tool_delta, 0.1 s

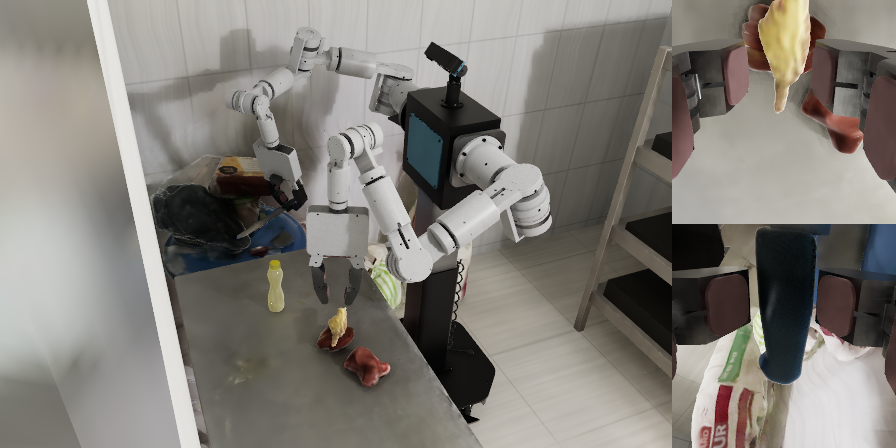R -166 1164 1826, 14 96 23, -82 -1 57, 31. L 2 1072 1209, -2 100 -3, 100 1 -9, 53. Camera 1232, 0 56 83, 100 0 0

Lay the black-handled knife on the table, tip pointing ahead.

R524481495501502508499 L500500500500500500499
